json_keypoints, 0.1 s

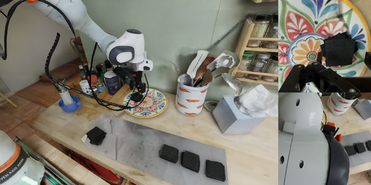R 572 -170 60, 5 11 -99, 38 92 12, 76. Camera 34 -536 524, 68 44 -58, 49 -87 -7
{"arm": {"points": [565.9, -183.0, 178.8, 553.6, -213.8, 53.9, 590.2, -125.8, 65.4]}}

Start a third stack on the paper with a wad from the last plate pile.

{"arm": {"points": [570.9, -182.2, 165.8, 558.0, -214.4, 41.3, 593.2, -125.8, 51.7]}}
